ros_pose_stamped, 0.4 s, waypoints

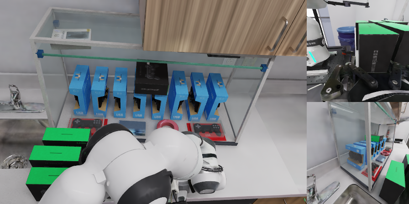R 281 -239 66, 7 98 -19, 100 -8 0, 74. Camera -122 -204 923, 69 -14 -71, -10 -99 10
pose: {position: {x: 0.2808, y: -0.2389, z: 0.0659}, orientation: {x: -0.566, y: -0.524, z: -0.466, w: 0.433}}
gripper: {position: 0.0740}

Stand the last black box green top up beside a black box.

pose: {position: {x: 0.2859, y: -0.3127, z: 0.0835}, orientation: {x: -0.571, y: -0.601, z: -0.370, w: 0.419}}
gripper: {position: 0.0739}
